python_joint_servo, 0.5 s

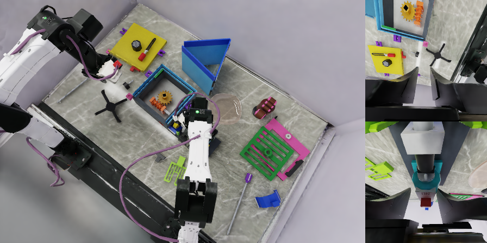R joints 30 125 98 -71 4 -54, 341 -155 59, -7 -11 -99, 99 -11 -6, 75. L joints 0 98 101 -88 25 81, 315 267 223, 7 -43 -90, -99 -14 -1, 34. Camera 201 -149 883, 20 15 -97, 58 -81 0
right.servo_j([0.523, 2.173, 1.718, -1.233, 0.066, -0.938])
right.gripper.move(0.075)
left.servo_j([0.001, 1.702, 1.756, -1.535, 0.435, 1.408])
left.gripper.move(0.034)

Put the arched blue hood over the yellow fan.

right.servo_j([0.539, 2.142, 1.859, -1.296, 0.006, -0.935])
right.gripper.move(0.076)
